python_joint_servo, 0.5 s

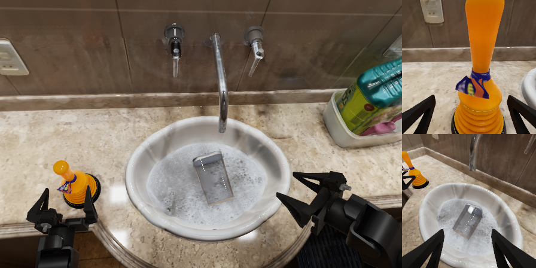R joints -34 31 16 -111 -55 9 66, 598 -150 230, 66 62 -43, 69 -73 0, 61. L joints 10 -31 -9 92 30 11 -11, 649 352 77, 100 4 -6, 3 -100 -1, 94. Torso joints 100. Base. Camera 429 108 794, 46 -12 -88, -6 -99 10
right.servo_j([-0.587, 0.547, 0.271, -1.930, -0.964, 0.164, 1.150])
right.gripper.move(0.061)
left.servo_j([0.177, -0.533, -0.160, 1.602, 0.518, 0.186, -0.186])
left.gripper.move(0.094)
torso.move(0.100)
base.move(0.000, 0.000, 0.000)

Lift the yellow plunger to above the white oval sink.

left.servo_j([0.260, -0.510, -0.189, 1.487, 0.518, 0.158, -0.168])
left.gripper.move(0.052)
